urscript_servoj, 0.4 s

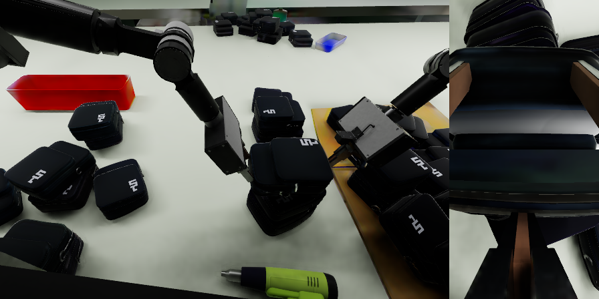R joints 3 56 5 -93 117 75 -41, 495 -209 193, -16 51 -85, 98 16 -9, 0. L joints -31 87 19 -92 58 -47 1, 459 -11 205, 8 -45 -89, 99 16 0, 61. Torso joints 474. Base. Head 6 47. Camera 132 8 612, 68 8 -73, 11 -99 0
servoj([0.0493, 0.9762, 0.0811, -1.6210, 2.0386, 1.3077, -0.7141]) # right
rq_move(255) # right
servoj([-0.5350, 1.5175, 0.3291, -1.6144, 1.0183, -0.8171, 0.0188]) # left
rq_move(43) # left
set_torso([0.474])
set_base([0.000, 0.000, 0.0000])
set_head([0.1052, 0.8195])

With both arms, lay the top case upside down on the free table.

servoj([0.0346, 0.9662, 0.0985, -1.6074, 2.0672, 1.2968, -0.7221]) # right
servoj([-0.5093, 1.4649, 0.3050, -1.6296, 1.0285, -0.7818, 0.0582]) # left
rq_move(45) # left
set_base([0.000, 0.000, 0.0020])
set_head([0.1024, 0.8168])
